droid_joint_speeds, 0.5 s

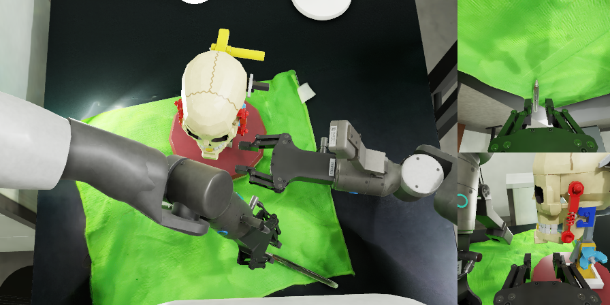R joints 37 47 -86 -79 54 -37 34, 345 -11 113, 18 98 -3, 98 -18 0, 30. L joints -86 18 128 -107 129 -23 17, 211 -51 41, -20 -42 -88, 89 -46 2, 19. Camera 105 19 891, 30 -1 -95, -3 -100 0

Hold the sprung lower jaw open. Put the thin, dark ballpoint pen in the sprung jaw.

[0.01, -0.08, 0.00, 0.01, -0.04, 0.05, -0.06, 0.57, 0.08, -0.07, 0.01, 0.08, 0.01, 0.01, -0.04, 0.72]
